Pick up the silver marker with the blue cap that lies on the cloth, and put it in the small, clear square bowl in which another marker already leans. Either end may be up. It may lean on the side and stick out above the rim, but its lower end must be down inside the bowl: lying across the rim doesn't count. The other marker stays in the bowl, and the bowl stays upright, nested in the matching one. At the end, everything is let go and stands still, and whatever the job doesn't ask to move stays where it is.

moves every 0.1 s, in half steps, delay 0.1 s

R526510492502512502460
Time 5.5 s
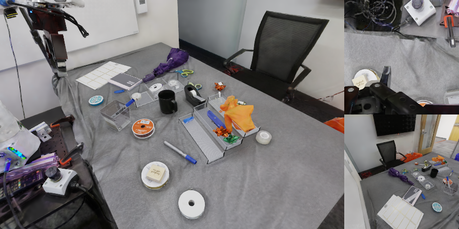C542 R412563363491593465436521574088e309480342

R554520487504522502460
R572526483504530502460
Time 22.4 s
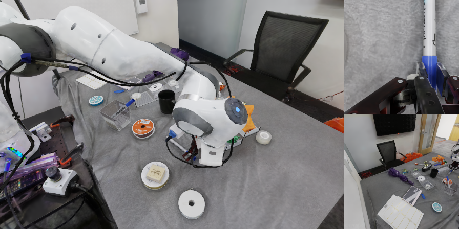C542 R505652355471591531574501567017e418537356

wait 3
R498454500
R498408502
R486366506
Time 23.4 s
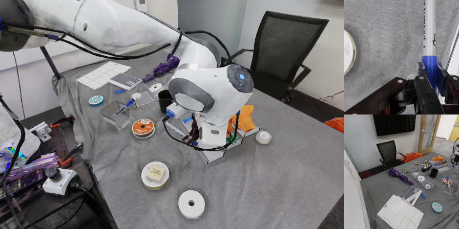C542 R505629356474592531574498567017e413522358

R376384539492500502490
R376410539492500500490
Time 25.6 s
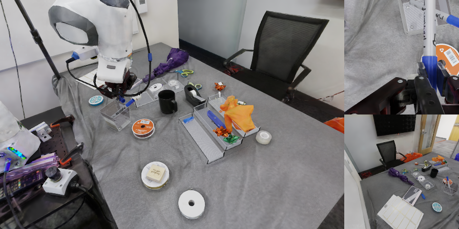C542 R442598381475593526574500568017e355474359

R490488502492502494490
R496488502492502494490
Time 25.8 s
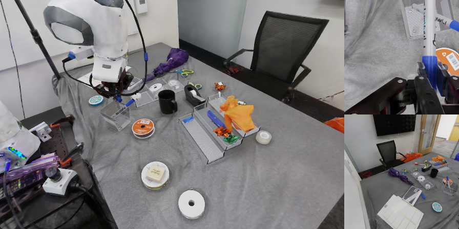C542 R440598381475593526574500568017e353474358

R498488502492500494490
R500488502492500494490
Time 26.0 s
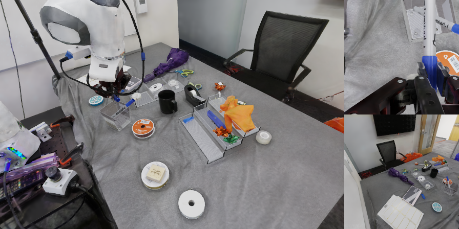C542 R438598382476593526574500568017e351474358

R500488500492500494490
R506488498492502494490
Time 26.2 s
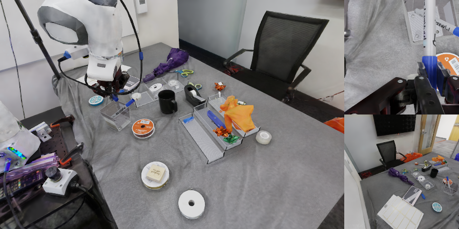C542 R436598383476594526573500568017e350473357

R512488496492502494490
R518488494494502494490
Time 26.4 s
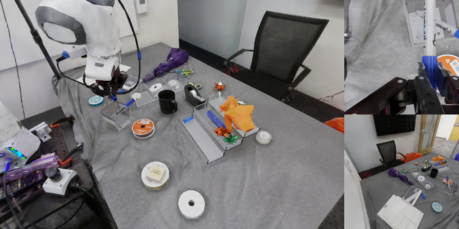C542 R435598383476594526573500568017e348473357

R520488494494502496490
R522488494494502496490
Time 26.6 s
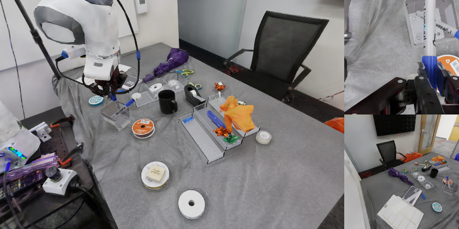C542 R435597383476594526574500568017e348473357

R522490494494502496490
R520490494494500496490
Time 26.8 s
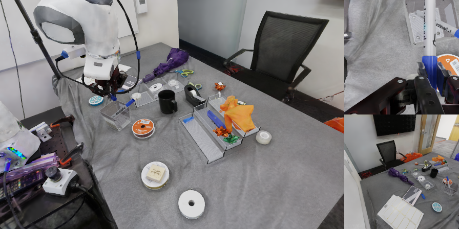C542 R435597383477594525574500567017e348473357

R516490496
R512492498
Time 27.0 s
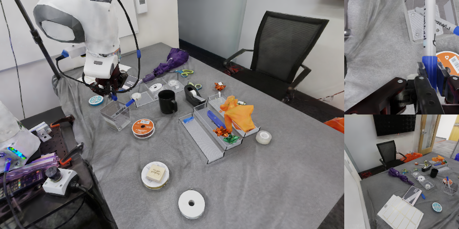C542 R436597383478595524574500567017e347473357

R508496498
R504500496
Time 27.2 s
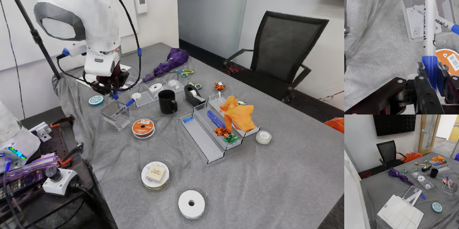C542 R437596383479595523574500567017e347473357

R500502496
R498504496
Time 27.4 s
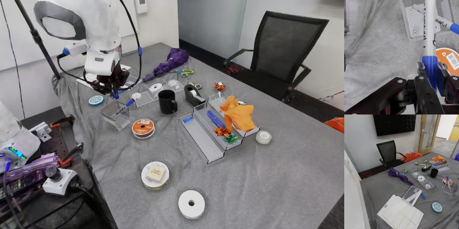C542 R438596383479595523574500567017e347473357

R498504498
R498504500
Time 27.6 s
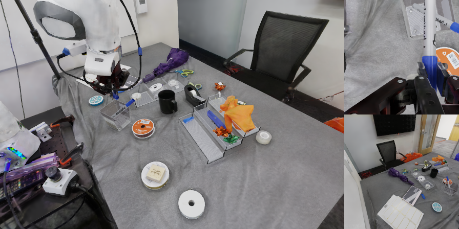C542 R438596382479595523574500567017e347473357

R498504500
hold
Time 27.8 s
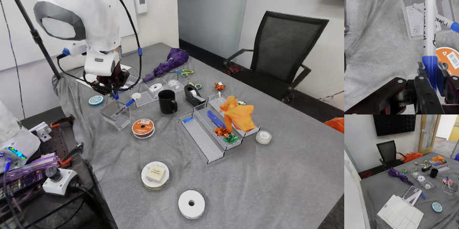C542 R438596382479595523574500567017e347473357

hold
hold
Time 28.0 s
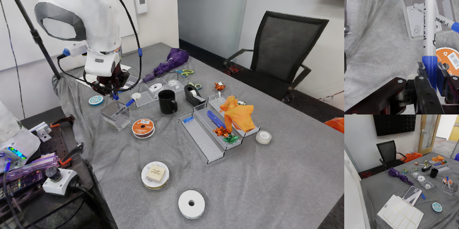C542 R437596382479595523574500567017e348473357

hold
hold
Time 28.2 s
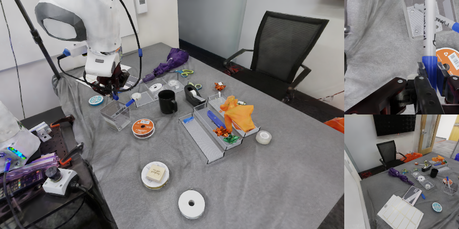C542 R437596382479595523574501567017e348473357

hold
hold
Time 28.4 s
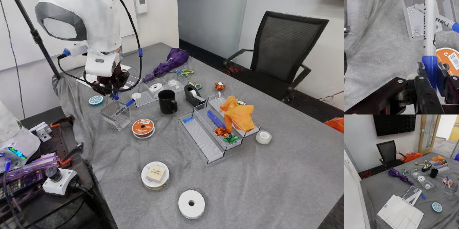C542 R437596382478595523574501567017e348473357

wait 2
R496514504488498488490
R494528508476496478490
R492542512466496466490
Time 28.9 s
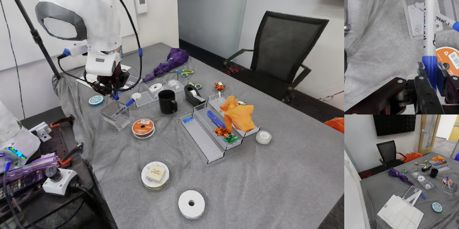C542 R438597382480596520573501568017e348473357

R482548518464498460490
R476544520464498456490
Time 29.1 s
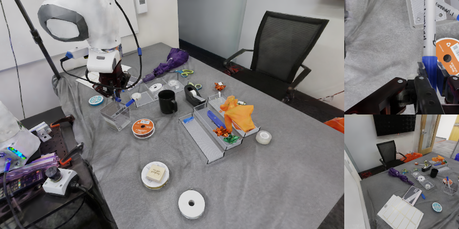C542 R439600382486599510571503570017e347473358

R474540518464498456490
R474538516467498454490
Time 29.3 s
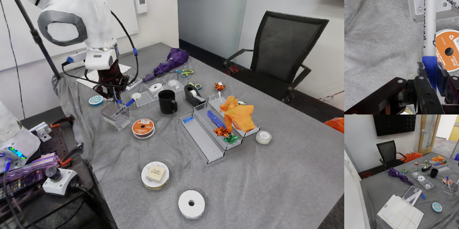C542 R438604384496600499570504571017e345473359

R476538514469498454490
R474538514469498454490
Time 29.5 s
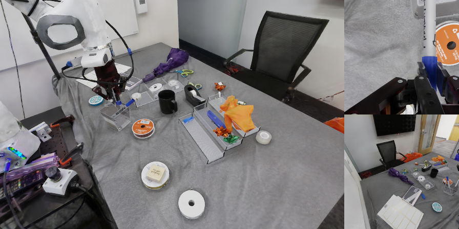C542 R437608385507599488569504572017e344473361

R474534516472498458490
R478526516482500468490
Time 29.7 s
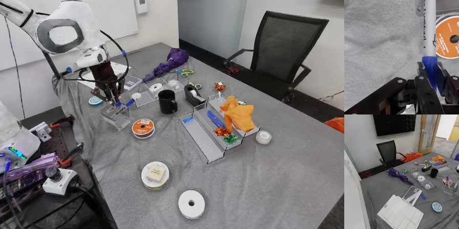C542 R436610385518596478568504573017e343473363

R482524518490500476490
R486524516496502482490
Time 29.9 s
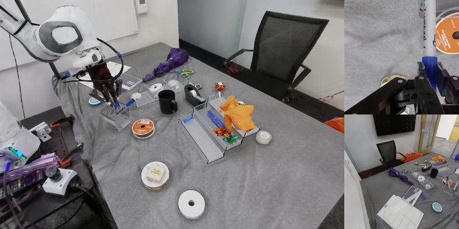C542 R435612386526592471568504574017e343473365

R486524516498502486490
R484526516500500488490
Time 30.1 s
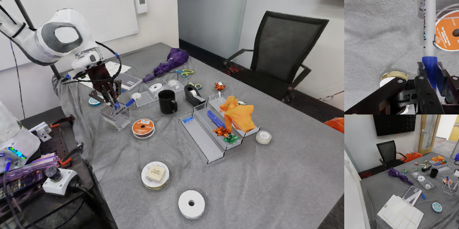C542 R435613386530590468568503574017e343473366

R482526516498500490490
R482524516498500490490
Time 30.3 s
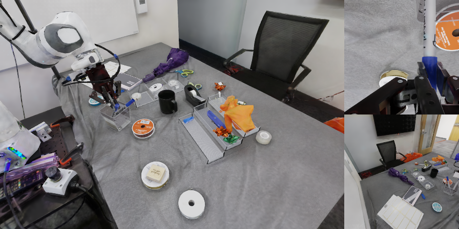C542 R434614387532589467567503574017e345473366

R482522516498500492490
R484516512
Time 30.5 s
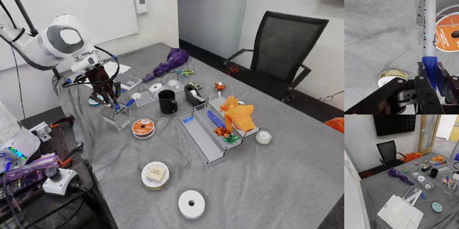C542 R434616387534587466567502574017e346473367

R488510508
R490506506
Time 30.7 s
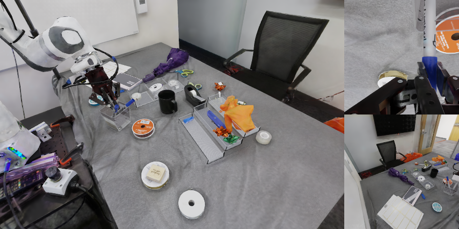C542 R433617388535587465567502574017e347473367

R492504504
R492504504
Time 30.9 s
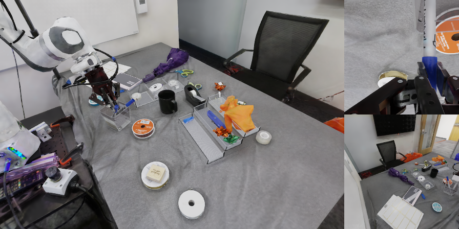C542 R433617388536587465567503574017e347473367

R492504506
R492504506
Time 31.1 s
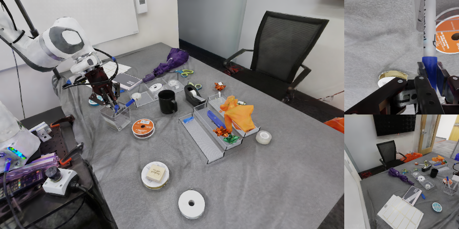C542 R433617388536587465567502574017e347473367

R492504504
R492504502
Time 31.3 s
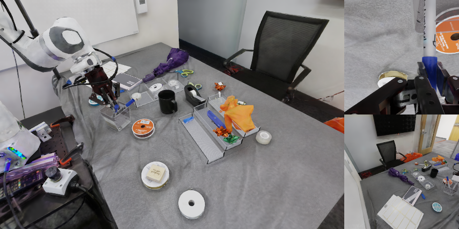C542 R433617388536587465567502574017e347473368

R494504502
R496502502
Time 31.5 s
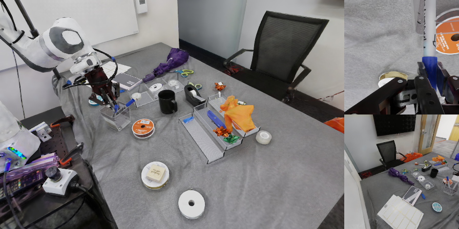C542 R432617388536587465568502574017e347473368

hold
hold
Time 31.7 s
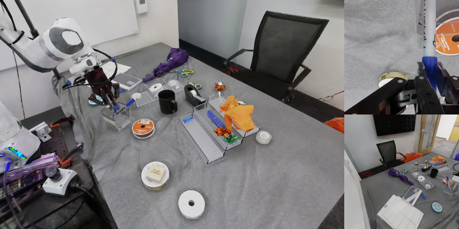C542 R432618388536587465568502574017e347473368

hold
hold
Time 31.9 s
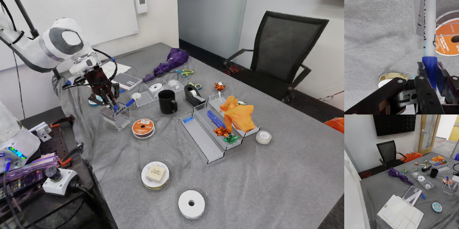C542 R432618389536587466567501574017e347473368

R500498500502500500526
R500498498500500500526
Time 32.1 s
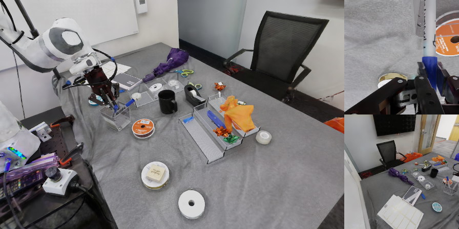C542 R432618389536587466567501574017e347473368

R500498498500500500525
R500498496500500500517
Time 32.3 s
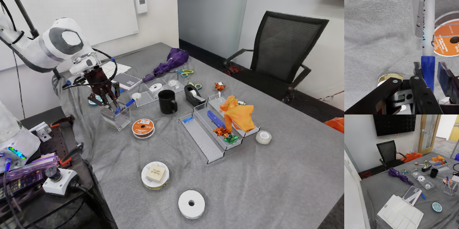C542 R432618389536587466567501574029e347473368

R500498496500500500508
hold
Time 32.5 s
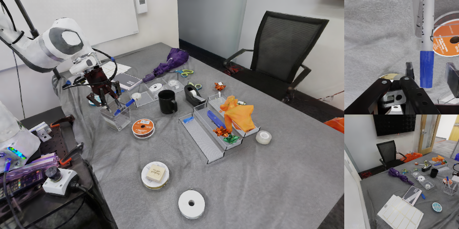C542 R432618389536587466567501574042e347473368

hold
hold
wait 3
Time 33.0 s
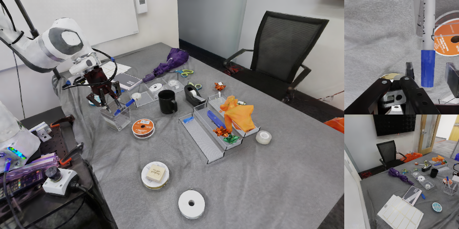C542 R432618389536587466568501574042e347473367

hold
R492466510
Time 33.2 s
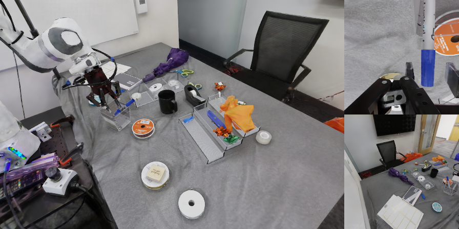C542 R432618389536587466568501574042e347473367

R482430518
R474398526
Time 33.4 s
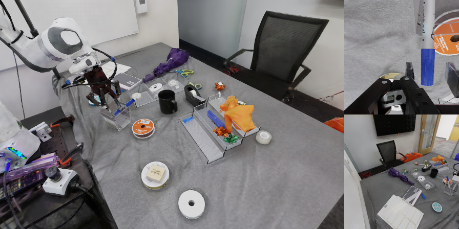C542 R432616389536587467568501574042e345473367

R466376526
R468404514
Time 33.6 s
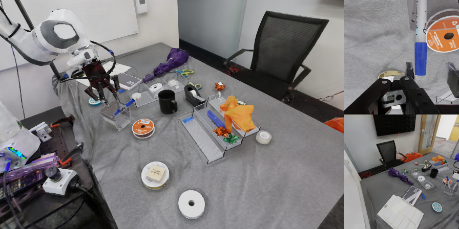C542 R431610392535588468568500574042e337473366

R472442504
R478478494
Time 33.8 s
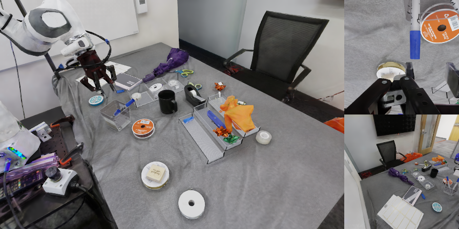C542 R430601394538587468567499574042e328473364

R484500490496502506500
R488506492496504506500
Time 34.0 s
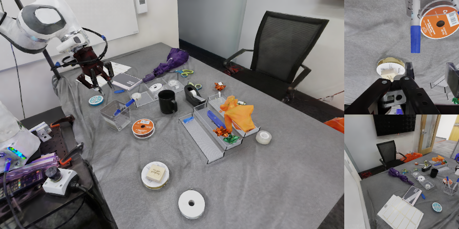C542 R429599394539586468567498575042e324474362

R490506496498502506500
R492504502498502506500
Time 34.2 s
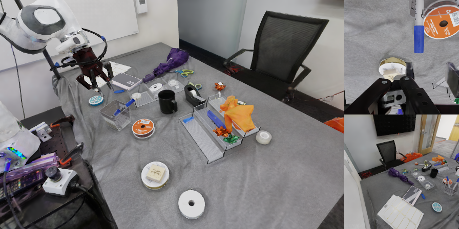C542 R428600393538586467567499574042e324474362

R494504504
R498502504
